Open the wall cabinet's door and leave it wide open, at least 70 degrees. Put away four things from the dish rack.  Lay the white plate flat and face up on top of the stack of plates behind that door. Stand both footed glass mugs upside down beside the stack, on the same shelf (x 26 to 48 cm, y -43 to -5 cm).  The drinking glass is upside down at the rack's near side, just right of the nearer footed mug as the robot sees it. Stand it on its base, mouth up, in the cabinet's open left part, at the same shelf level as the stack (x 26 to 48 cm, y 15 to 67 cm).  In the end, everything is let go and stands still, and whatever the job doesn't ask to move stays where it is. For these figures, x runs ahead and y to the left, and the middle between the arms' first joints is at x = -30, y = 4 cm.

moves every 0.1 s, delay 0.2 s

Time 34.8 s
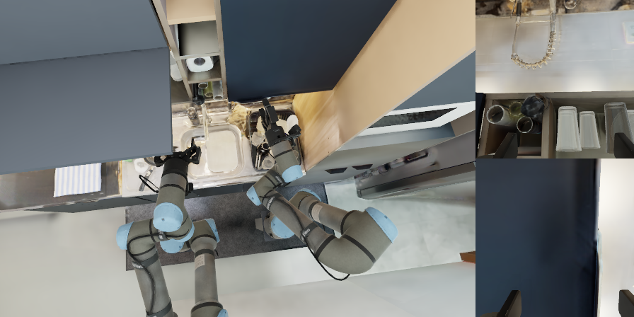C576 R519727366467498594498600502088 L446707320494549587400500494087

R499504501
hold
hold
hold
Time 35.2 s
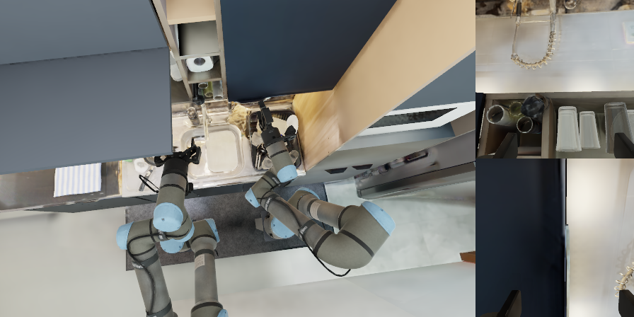C576 R518730366468500595500600500088 L446707320494549587400500494087

R500500502
R499500503
R499500504
R499499503
R499499503
R499499503
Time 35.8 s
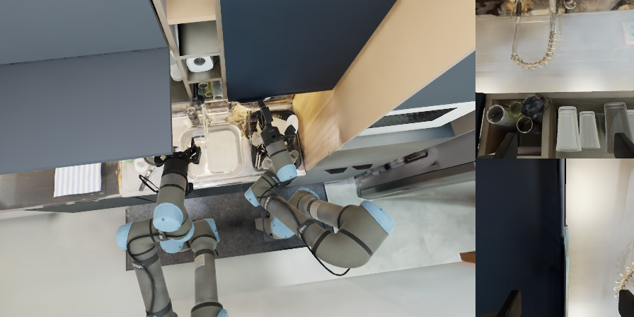C576 R517731367468500595500600500088 L446707320494549587400500494087

R499500503
R499499503
R499499503
R499499503
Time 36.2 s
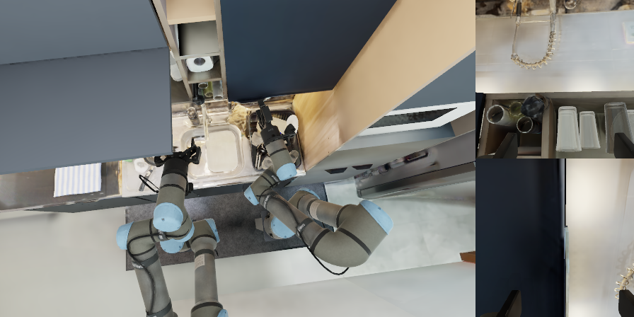C576 R517731368468500595500600500088 L446707320494549587400500494087

R499500503
R499499503
R499499503
R499499503
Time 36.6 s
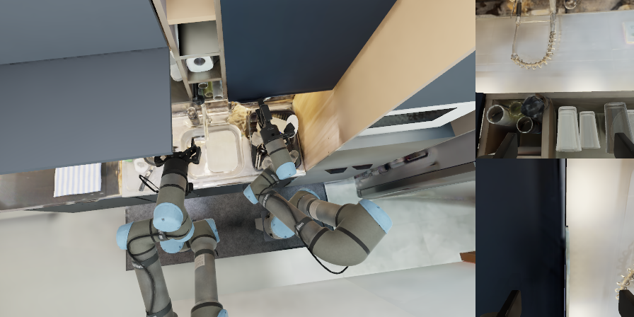C576 R517731369468500595500600500088 L446707320494549587400500494087

R499500502
R500499501500500500460
R500499500500500500460
R500499500500500500460
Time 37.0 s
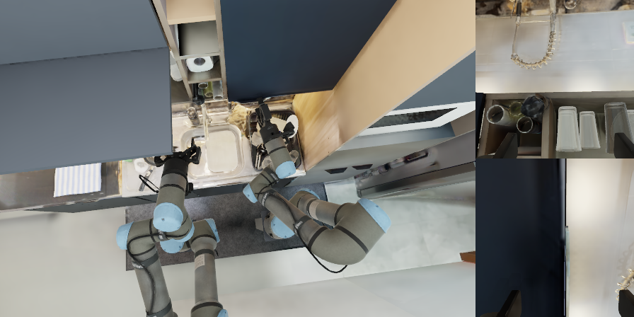C576 R516731370468500595500600500087 L446707320494549587400500494087

R500500500500500500460
R500500500500500500460
R500500500500500500460
R500500500500500500469
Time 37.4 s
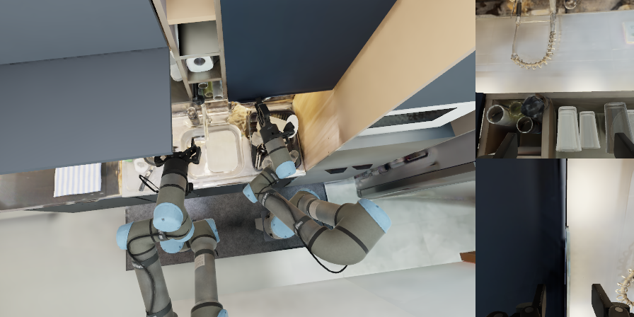C576 R516731370468500595500600500039 L446707320494549587400500494087

R500500500500500500483
R500500500500500500495
hold
hold
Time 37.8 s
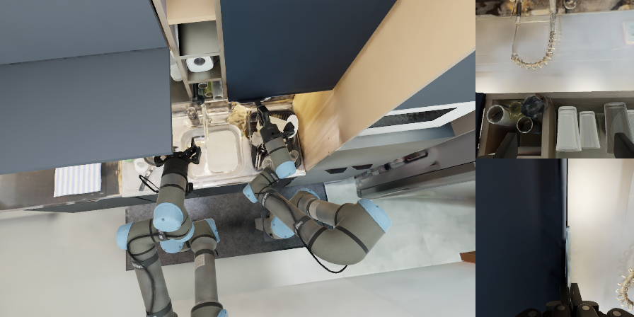C576 R516730370468500595500600500004 L446707320494549587400500494087

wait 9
R501500495500498500497
R503500489500496500497
R504500484500494500497
R504500484500494500497
R504500484500494500497
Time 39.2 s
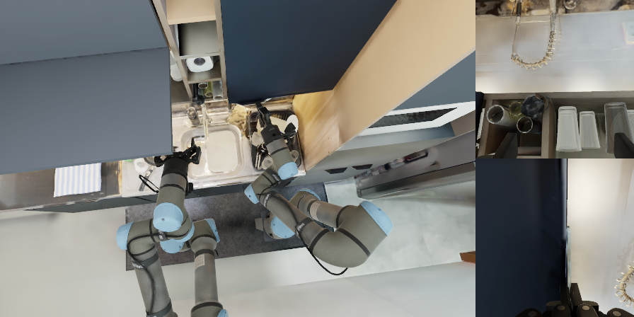C576 R517730368465500594500600500004 L446707320494549587400500494087

R504500484500494500497
R504500484500494500497
R504500486500495500497
R504500486500495500497
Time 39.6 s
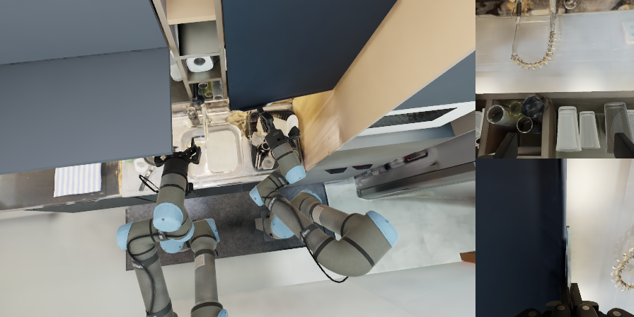C576 R518730361457500590500600500004 L446707320494549587400500494087

R505500485500495500497
R506500484500494500497
R506500484500494500497
R506500485500494500497
